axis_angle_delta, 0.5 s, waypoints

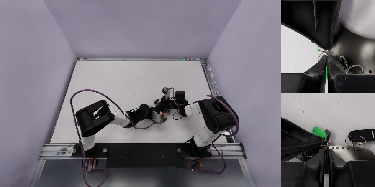R 273 -101 30, 32 85 -42, 70 -51 -50, 2. L 263 -70 28, 50 -70 -52, -76 -7 -64, 3. Camera -110 11 854, 52 -1 -86, -1 -100 0

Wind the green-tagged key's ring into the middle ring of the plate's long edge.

right position: 0.1 -0.1 0.0; rotation: -0.43 -0.52 -0.74 0.8; gripper: 0.0
left position: -0.5 0.5 0.0; rotation: 0.57 0.65 -0.51 1.3; gripper: 0.0
